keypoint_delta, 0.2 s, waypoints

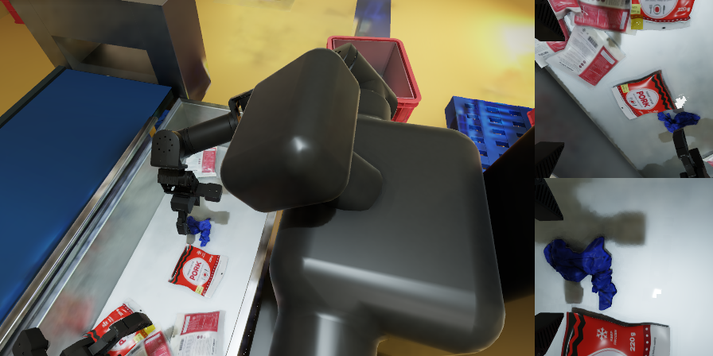R -267 917 455, -3 100 0, -14 0 -99, 102. L -282 727 71, 37 83 42, 55 -56 62, 108. Camera 995, 0 82 57, 100 0 0

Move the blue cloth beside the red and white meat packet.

R500540504498499489502501515 L500500501500502499500501499
